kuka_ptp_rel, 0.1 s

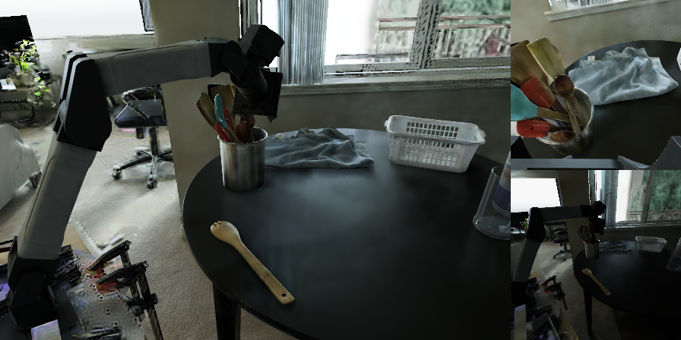R joints -7 121 123 -42 -37 -23, 547 19 253, 69 52 -51, 58 -81 -5, 52. Camera 25 -575 518, 58 68 -46, 76 -65 -2

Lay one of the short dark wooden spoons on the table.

PTP_REL {A1 1.51, A2 3.00, A3 3.53, A4 0.91, A5 -1.44, A6 -0.25}
GRIP(51.8)
